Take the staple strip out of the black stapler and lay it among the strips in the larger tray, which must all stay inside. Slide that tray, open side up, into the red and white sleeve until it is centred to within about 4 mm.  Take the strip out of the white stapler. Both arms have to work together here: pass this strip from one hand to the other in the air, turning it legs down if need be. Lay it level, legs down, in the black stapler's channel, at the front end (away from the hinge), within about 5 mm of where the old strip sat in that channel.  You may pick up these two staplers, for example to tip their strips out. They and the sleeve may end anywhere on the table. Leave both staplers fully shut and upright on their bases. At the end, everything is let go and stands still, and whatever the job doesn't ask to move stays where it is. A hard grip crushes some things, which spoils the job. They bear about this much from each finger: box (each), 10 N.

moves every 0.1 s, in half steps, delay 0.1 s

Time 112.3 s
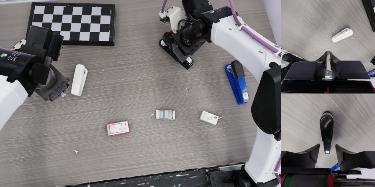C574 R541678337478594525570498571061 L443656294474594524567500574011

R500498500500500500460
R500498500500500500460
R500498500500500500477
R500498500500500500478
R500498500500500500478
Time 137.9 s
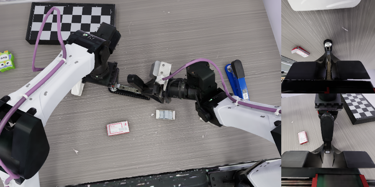C574 R505669301409535522523498597023 L481678306496600501521500598011

L499504498
L499504498
L499506498
L499506498
L499504498
L499506498
L499504498
L499504498
L499504498
L499504498
L499504498
L499504498500500500514
L499504498498500501508
L499504498500500500506
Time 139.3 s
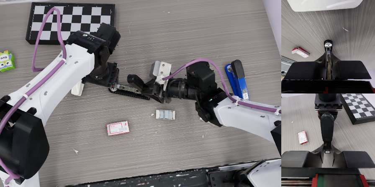C574 R505669301409535522523498597023 L481678306496600502522499598017

L496504495
L497504497
L497502497
L497502497
L497502497
L497502497
L497502497
L497502497
L497502497
L497502497
L497502497
L497502497
L495490497
L491480498
L487468497
L483458499
L467446493505512505530
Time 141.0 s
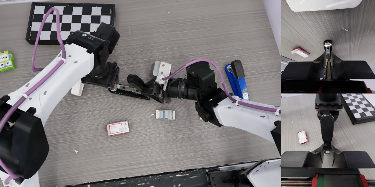C574 R505669301409535522523498597023 L481678306497600501522500598020

L457436487511524509530
R496502501499500488490 L448424479518536512522
R492506502495500474490 L442418471523544514500
R488512503491500461490 L439420467525550514500
R489516497491500453490 L436426472525552516500
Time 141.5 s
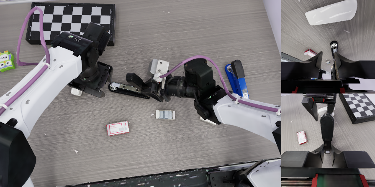C574 R504669303411539522523498597024 L472672301492600504536499593049

R495530489487500446490 L438432478527554515500
R504542484483502440490 L439434482527554515500
R510548483480502437490 L441436481529554515500
R512558484480502435490 L441434483530554517500
R519570480477502432490 L442434485530554517500
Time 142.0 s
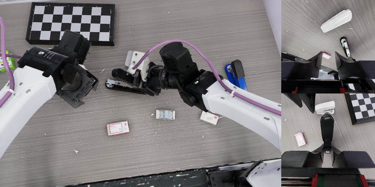C574 R498665305422560521522494597024 L460664293488598517563494577049

R525574476476502430490 L440434486530554517500
R528566473476502430490 L440438486530554517500
R530558473478502429490 L439438484528554517500
R530554473481500441490 L444438485530556517500
R531556470482500451490 L444438487530556517500
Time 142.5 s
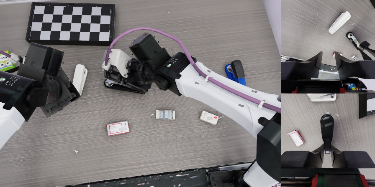C574 R495670306445582516522495598024 L448656287489594532584492553049

R536556471484500459490 L446440484528556517500
R532550474486500465490 L450440483527556515500
R526544476487500468490 L453440482527558513500
R523540477489498470490 L455442481527560513500
R521534478489498474490 L465444485527562513500
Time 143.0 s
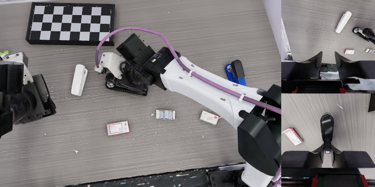C574 R496674306459590513522496598024 L435648281491589546596496526049

R521532478490498478490 L471448487527562513500
R523528477491498482490 L484458494521550509500
R523526477491498484490 L492464500516534504500
R521526478492498486490 L504474505513522501500
R521526478492498486490 L510478507510516497500
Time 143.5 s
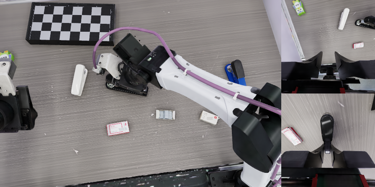C574 R497675305462592512522496598023 L428642277498584554600501502049

R517524481492498486490 L512478507510510497500
R514520484493498490490 L510478507509508495500
R509512489496498493490 L510478507509506495500
R503502497 L510478507509504495500
R505502496 L508478508509504495500
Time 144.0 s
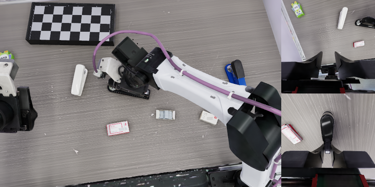C574 R498678303467594509521498598024 L428642277500584554600501497049

R503502497 L507480509508502498500
R503502497 L504484507506502498500
R503502497 L500486508
R503502497 L500490506
R503502497 L499494504
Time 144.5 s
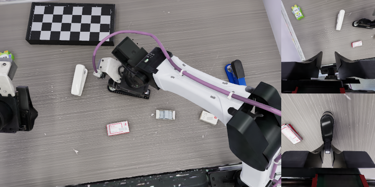C574 R498678303467594509520498598024 L429640278502582557600500496049

R503502497
R503502497
hold
R502502499500502500528
R502502499500502500528
R502502499500502500526
hold
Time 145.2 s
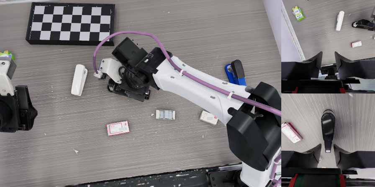C574 R499678302469595508520498598049 L429639278503582557600500496049

R497500503
R497500503
R497500503
R497482503
R497466503
R499448502
R497430503
R510412499
R529404492
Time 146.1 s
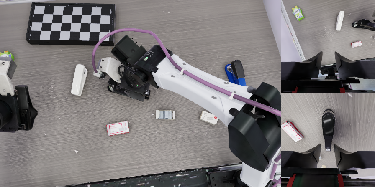C574 R499675303470595507520499598050 L429640278503582557600500496049

R564392478
R592382472
R604394464
R607412466
R583442470
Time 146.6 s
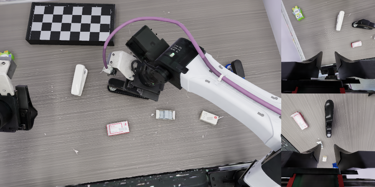C574 R510657299467594511522496598050 L429640278503582557600500496049

R562464470493496498500
R539482476493494498500
R524490481493496498500
R515490487494496502500
R512490490
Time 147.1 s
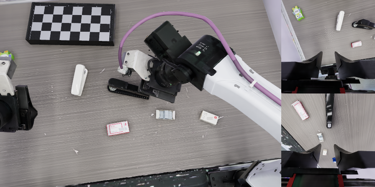C574 R518652296469595510521496598050 L429640278503582557600500496049

R510490493
R510490493
R510490493
R507490494
R503494495
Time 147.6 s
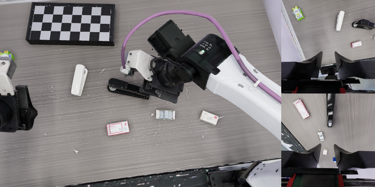C574 R519651295468594508520498598050 L429640278503582557600500496049

hold
hold
hold
hold
hold
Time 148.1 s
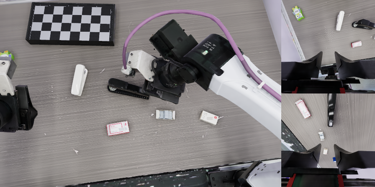C574 R520650295467594508520499598050 L429640278503582557600500496049

hold
hold
hold
hold
hold
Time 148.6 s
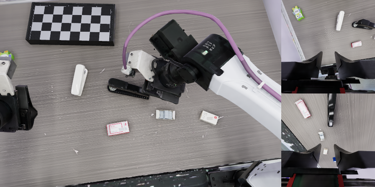C574 R520650295467594508520499598050 L429640278503582557600500496049

hold
hold
hold
hold
hold
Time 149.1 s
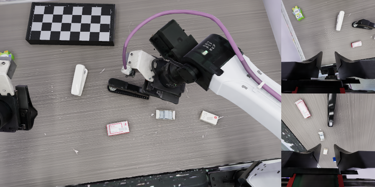C574 R520650295467594508520499598050 L429640278503582557600500496049

done
